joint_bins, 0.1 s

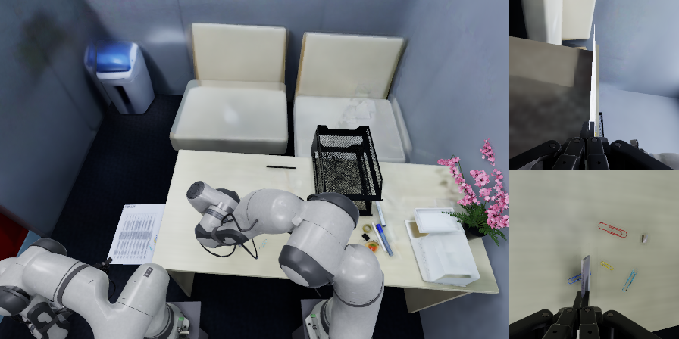R joints 62 18 -10 -125 -9 126 61, 324 46 89, -3 -35 -94, -6 -94 35, 3. L joints 69 74 15 -100 -67 68 79, 258 586 -52, 76 -64 12, 2 21 98, 2. Camera -143 -1 1271, 54 -3 -84, -2 -100 2

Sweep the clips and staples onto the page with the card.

126 121 124 117 122 130 128 0 128 128 128 128 128 128 128 0
